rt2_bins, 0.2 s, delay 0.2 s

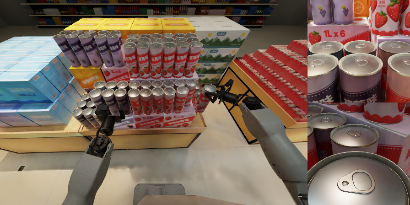R 643 -304 229, 71 67 -22, 68 -73 -1, 78. L 509 280 250, 100 1 0, 1 -100 -1, 89. Base. Camera 160 60 697, 63 0 -77, 0 -100 0

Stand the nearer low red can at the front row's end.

0 131 152 124 128 129 128 91 128 128 128 128 128 128 0 128 128 128
